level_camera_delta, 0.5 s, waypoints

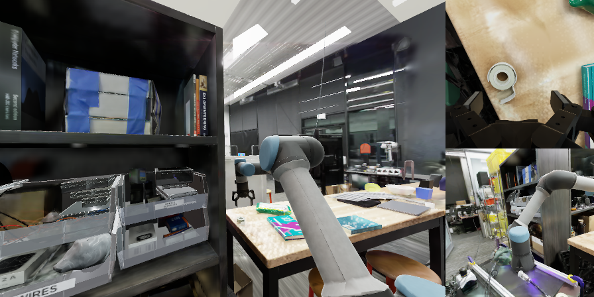R 133 352 1004, 8 100 1, 100 -8 -4, 85. Camera 459, 0 -2 100, 100 1 0

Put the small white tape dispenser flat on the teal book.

R474508514497477509499
